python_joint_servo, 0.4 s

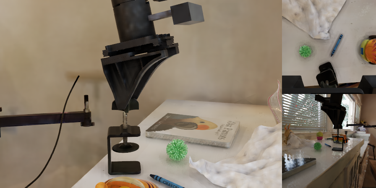R joints 14 119 113 -74 9 34, 393 96 123, 21 -10 -97, -35 -94 2, 36. Camera 421 -465 253, 0 98 -21, 100 0 0
arm.servo_j([0.243, 2.070, 1.974, -1.293, 0.149, 0.588])
arm.gripper.move(0.036)

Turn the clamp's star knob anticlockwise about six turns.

arm.servo_j([0.249, 2.061, 1.962, -1.263, -0.042, -0.198])
